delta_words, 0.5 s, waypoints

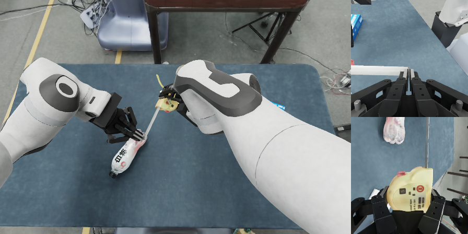R -28 675 350, -65 71 26, -66 -70 27, 61. L -126 646 215, 66 70 -27, -38 0 -92, 3. Camera 868, -1 92 40, 100 1 0

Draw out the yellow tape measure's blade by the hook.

R right 0 tipaway 0 close 40 L left 31 down 5 near 70 tipaway 0 close 3
